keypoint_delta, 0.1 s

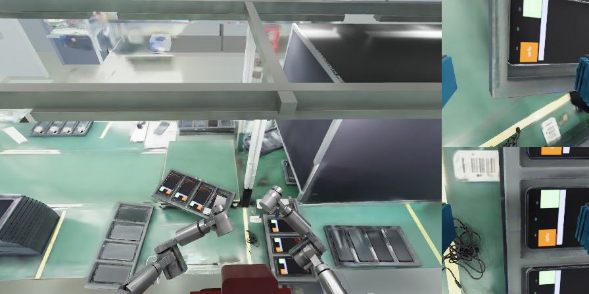R 262 1081 556, 6 99 16, 100 -6 -1, 74. L -11 1038 527, -5 92 38, 34 -34 88, 73. Camera 1220, 1 72 69, 100 -2 0

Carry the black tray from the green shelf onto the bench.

R500500500505500500496500500 L500493500500498505497501497
